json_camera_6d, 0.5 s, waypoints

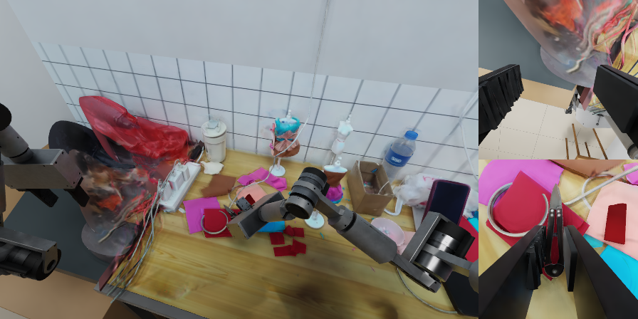R -1 177 686, -38 29 88, 76 -45 48, 17. L -441 103 584, -1 67 74, 100 0 1, 72. Base. Camera 648, 1 -73 -69
{"right": {"position": [-0.001, 0.177, 0.686], "rotation": [-0.533, -0.845, 0.052, 0.756, -0.447, 0.478], "gripper": 0.017}, "left": {"position": [-0.441, 0.103, 0.584], "rotation": [-0.009, -0.741, 0.671, 1.000, -0.002, 0.011], "gripper": 0.072}, "base": [0.000, 0.000, 0.000]}

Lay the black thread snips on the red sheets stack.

{"right": {"position": [-0.002, 0.186, 0.697], "rotation": [-0.535, -0.843, 0.051, 0.755, -0.450, 0.477], "gripper": 0.032}, "left": {"position": [-0.441, 0.103, 0.584], "rotation": [-0.010, -0.740, 0.672, 1.000, -0.002, 0.012], "gripper": 0.072}, "base": [0.000, 0.000, 0.000]}
